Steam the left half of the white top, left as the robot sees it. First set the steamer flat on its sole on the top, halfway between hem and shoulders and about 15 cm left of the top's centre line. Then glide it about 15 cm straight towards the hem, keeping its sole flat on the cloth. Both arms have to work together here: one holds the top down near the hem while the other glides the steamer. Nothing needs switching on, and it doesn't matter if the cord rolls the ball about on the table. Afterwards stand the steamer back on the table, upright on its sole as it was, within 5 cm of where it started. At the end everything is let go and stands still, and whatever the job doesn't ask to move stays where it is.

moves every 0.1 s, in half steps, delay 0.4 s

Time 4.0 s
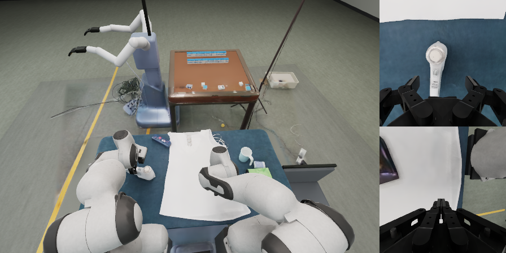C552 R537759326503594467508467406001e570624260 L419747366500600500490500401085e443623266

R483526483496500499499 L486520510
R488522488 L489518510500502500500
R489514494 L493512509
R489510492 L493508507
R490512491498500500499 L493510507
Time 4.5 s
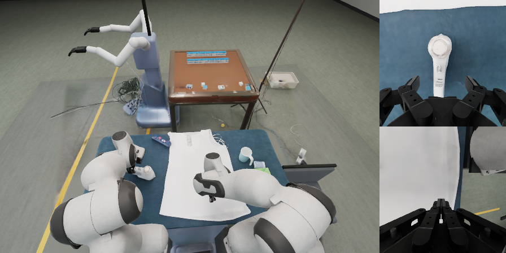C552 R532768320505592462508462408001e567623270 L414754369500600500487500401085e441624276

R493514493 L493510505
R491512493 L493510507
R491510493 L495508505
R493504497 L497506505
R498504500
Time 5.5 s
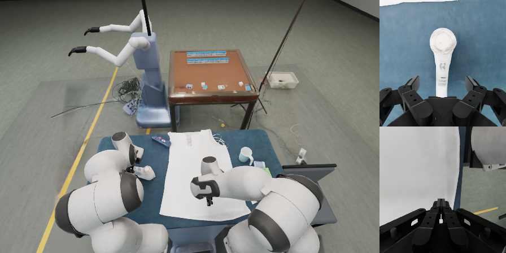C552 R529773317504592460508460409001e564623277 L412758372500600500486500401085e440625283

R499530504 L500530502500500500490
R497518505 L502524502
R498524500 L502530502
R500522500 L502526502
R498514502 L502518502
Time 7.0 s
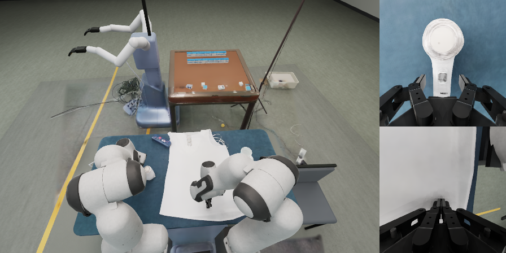C552 R529786317504592460507460409001e557627294 L412773372500600500485500401061e439629295

R500504502 L500500500500500500464
R500504502 L500500500500500500464
R500504502 L500500500500500500464
R500504502
R500504502
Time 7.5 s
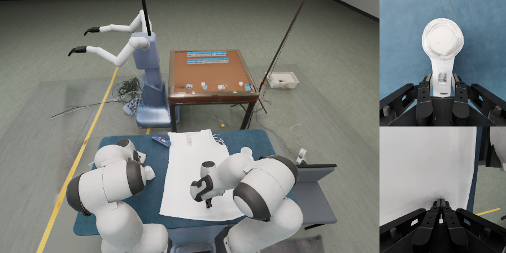C552 R529786317504592460507460409001e557627294 L412774372500600500485500401036e439629295

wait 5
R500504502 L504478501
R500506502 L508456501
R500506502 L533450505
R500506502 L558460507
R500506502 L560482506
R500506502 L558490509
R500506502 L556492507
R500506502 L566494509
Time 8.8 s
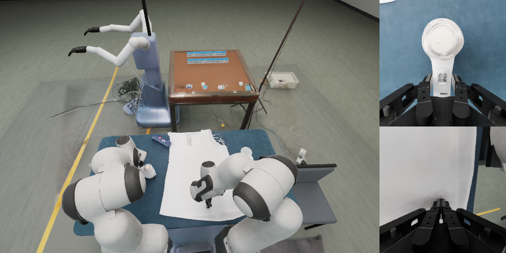C552 R529786317504592460507460409001e557627294 L416767372500600500485500401036e440627289

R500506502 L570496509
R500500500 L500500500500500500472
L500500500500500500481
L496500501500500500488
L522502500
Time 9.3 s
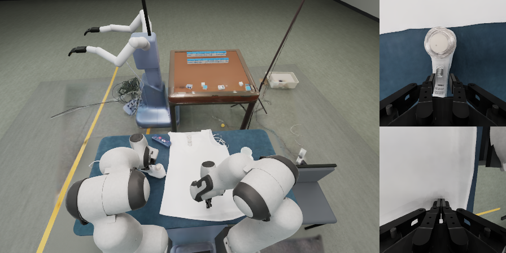C552 R529786317504592460507460409001e557627294 L433765375500600500484500401023e444626287

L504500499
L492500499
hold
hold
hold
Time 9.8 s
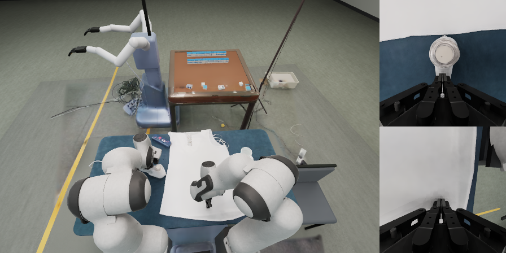C552 R529786317504592460507460409001e557627294 L435765375500600500484500401001e444626287

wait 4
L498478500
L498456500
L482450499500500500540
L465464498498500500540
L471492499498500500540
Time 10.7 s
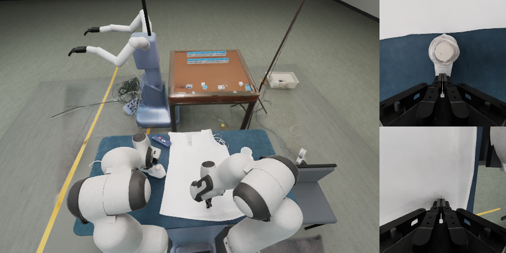C552 R529786317504592460507460409001e557627294 L435765375500600500484500401001e444626287

L492498499500500500540
L506502499500502500540
L502502500500500500540
L500500500500500500540
L500500500500500500537
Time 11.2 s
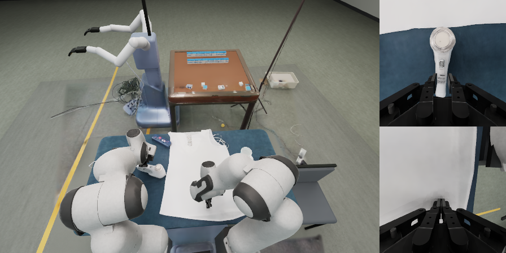C552 R529786317504592460507460409001e557627294 L430756375500600500485500401026e443625281

L500500500500500500529
L500500500500500500520
L500500500500500500512
hold
hold
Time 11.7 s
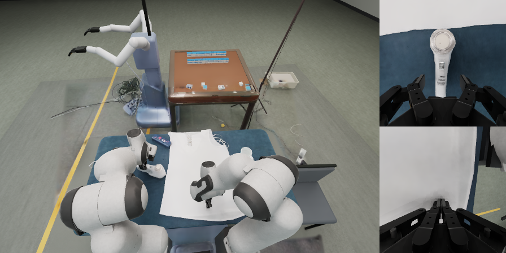C552 R529786317504592460507460409001e557627294 L430757375500600499485500401069e443625281

hold
L500524502502502500478
L500546502502504500478
L500542500500502500481
L502532502500502500490
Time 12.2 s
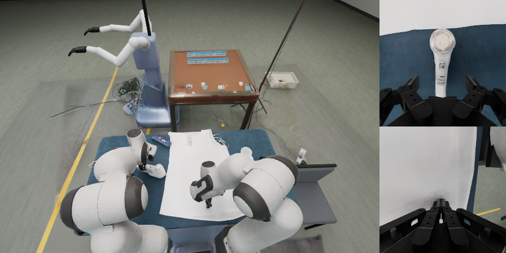C552 R529786317504592460507460409001e557627294 L430757375500600499485500401085e443625282

L503522504
L500532502
L500530500
L500518502
L502514502
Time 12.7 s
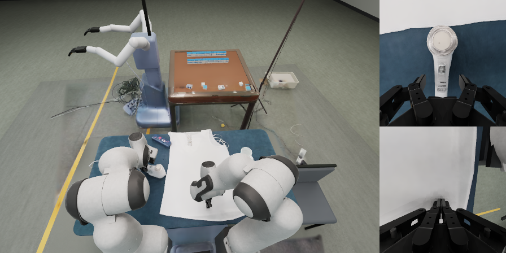C552 R529786317504592460507460409001e557627294 L431765375500600500482500402063e443626288

L500516502
L500516502
L500514502
L500512502
L500508502500500500460
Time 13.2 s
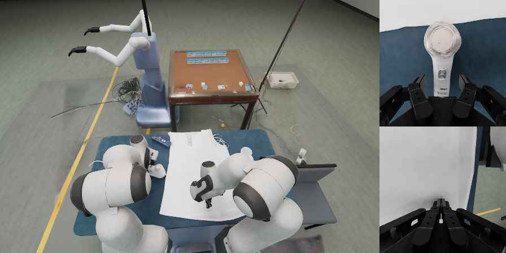C552 R529786317504592460507460409001e557627294 L431771376500600500482500402063e443628293

L500502502500500500460
L500498502500500500460
L500500500500500500460
L500500500500500500460
L500500500500500500464
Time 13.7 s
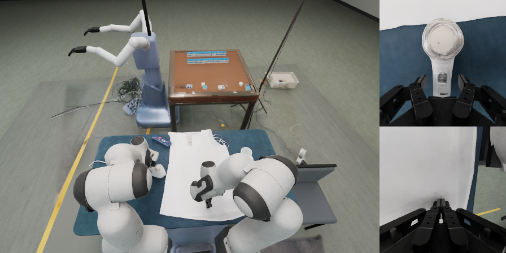C552 R529786317504592460507460409001e557627294 L431774376500600500482500402055e443629296

L500500500500500500464
L489494498500500500464
L477490496
L477476496
L488462498
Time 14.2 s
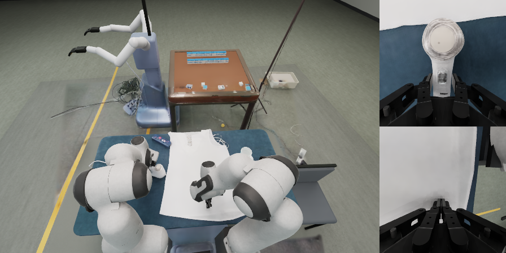C552 R529786317504592460507460409001e557627294 L431774376500600500482500402036e443629296

L500454500
L498458498
L496476499
L496490499
hold
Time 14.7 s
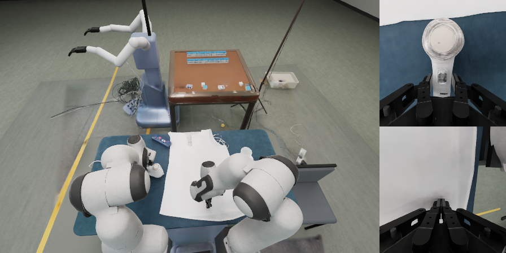C552 R529786317504592460507460409001e557627294 L427769375500600500482500402036e443628292

hold
L498496502
L498496502
L498496502
hold
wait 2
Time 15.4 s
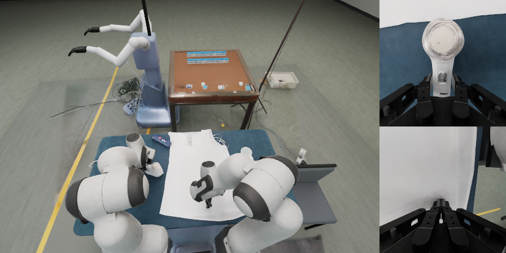C552 R529786317504592460507460409001e557627294 L427765375500600500482500402036e443626288

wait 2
L523500502
R500504500 L545500505
R500506500 L568500507
R500506500 L570500509
R500506500 L560500506
R500506500 L562500508
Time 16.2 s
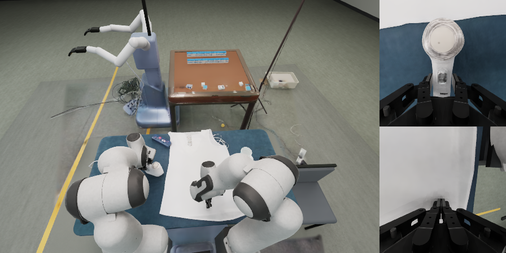C552 R529786317504592460507460409001e557627294 L429765376500600500482500402036e443626288

R500506500 L566500509
R500506500 L569502511
R500506500 L567504511
R500506500 L564504510
R500506500 L562502510
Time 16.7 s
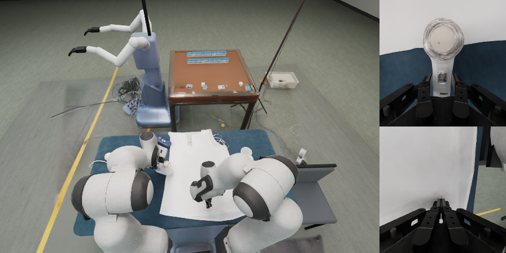C552 R529786317504592460507460409001e557627294 L446765377500600500482500402036e446626289

R500506500 L539502506
R500506500 L521516507
R500506500 L517526505
R500506500 L525530506
R500506500 L525522506
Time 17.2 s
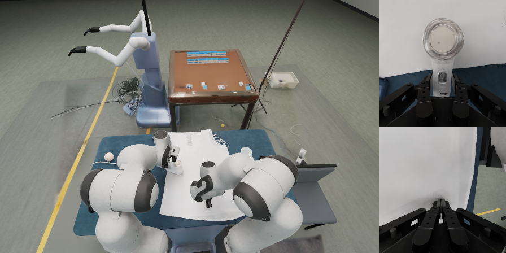C552 R529786317504592460507460409001e557627294 L463765379500600500482500402036e450627291

R500506500 L515514506
R500506500 L507508505
R500506500 L507512503
R500506500 L504516501
R500506500 L504518501
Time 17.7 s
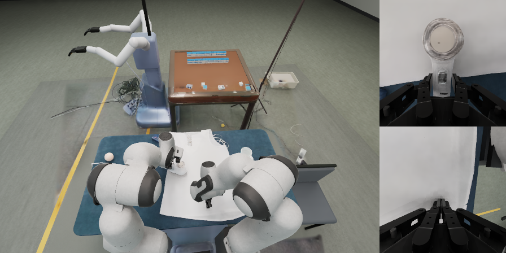C552 R529786317504592460507460409001e557627294 L468770380500600500482500402036e452629295

R500506500 L502518502
R500506500 L503514504
R500506500 L502510502
R500506500 L502510502
R500506500 L502510502
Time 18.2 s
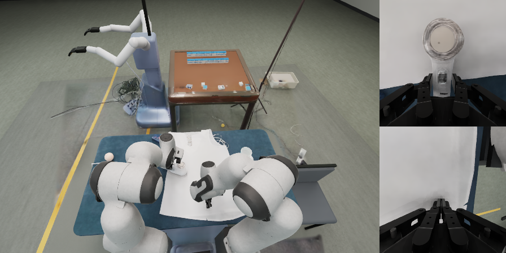C552 R529786317504592460507460409001e557627294 L468773380500600500482499402036e452630298

R500506500 L502510502
R500506500 L502510502
R500506500 L502508502
R500506500 L502508502
R500506500 L502508502
R500506500 L502508502
R500506500 L502508502
R500506500 L502508502
R500506500 L502508502
R500506500 L502508502
R500506500 L505506495
R500506500 L506504487
R500506500 L507504479
R500506500 L507504470
R500506500 L507506468
R500506500 L505506471
R500506500 L505506471
R500506500 L505506469
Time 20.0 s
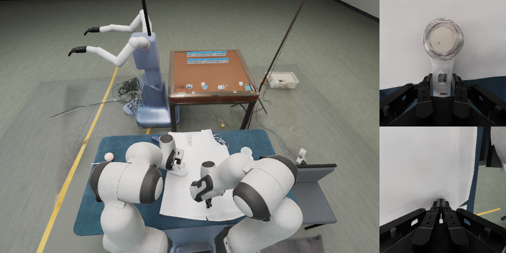C552 R529786317504592460507460409001e557627294 L469773378500600500482500402036e452629297

R500506500 L507506466
R500506500 L507506468
R500506500 L505506469
R500506500 L505506469
R500506500 L505506469
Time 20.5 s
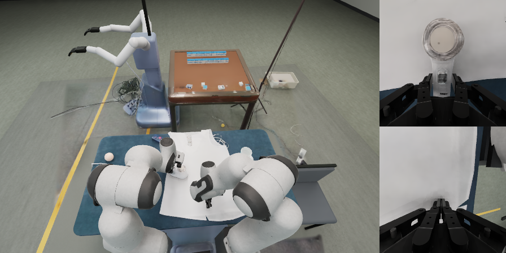C552 R529786317504592460507460409001e557627294 L470773373500600501482501402036e452628294

R500506500 L507506466
R500506500 L507506468
R500506500 L507506468
R500506500 L505506469
R500506500 L505506469
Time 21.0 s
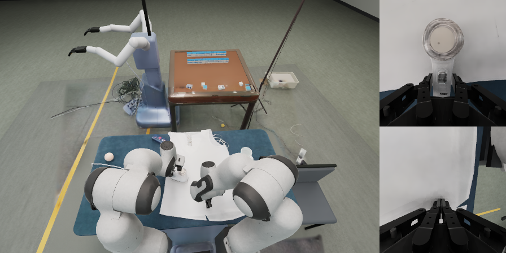C552 R529786317504592460507460409001e557627294 L470773368500600501482501402036e452627290

R500506500 L507506466
R500506500 L507506466
R500506500 L507506466
R500506500 L507506468
R500506500 L507506468
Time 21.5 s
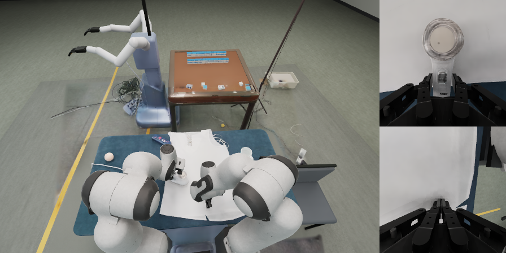C552 R529786317504592460507460409001e557627294 L471773363500600501482501402036e452626287

R500506500 L507506468
R500506500 L507506466
R500506500 L507506466
R500506500 L507506466
R500506500 L505506467
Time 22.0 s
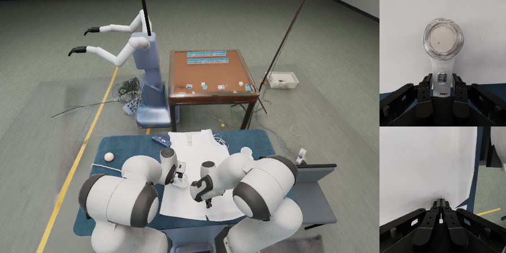C552 R529786317504592460507460409001e557627294 L472773357500600501482501402036e451625283

R500506500 L505506469
R500506500 L505506469
R500506500 L505506467
R500506500 L505506467
R500506500 L504506475
